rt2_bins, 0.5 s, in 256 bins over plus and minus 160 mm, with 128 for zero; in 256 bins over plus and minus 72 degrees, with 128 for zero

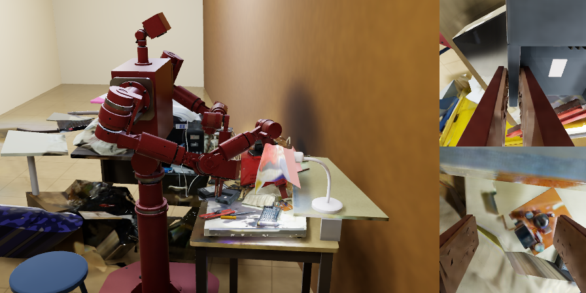R 557 -99 94, 31 3 -95, 8 -100 -1, 53. L 301 -110 83, -9 -28 -96, 95 -30 0, 6. Camera 476 -1777 890, -9 93 -34, 99 10 0

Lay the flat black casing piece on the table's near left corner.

0 128 128 128 128 128 128 76 128 128 124 128 128 128 144
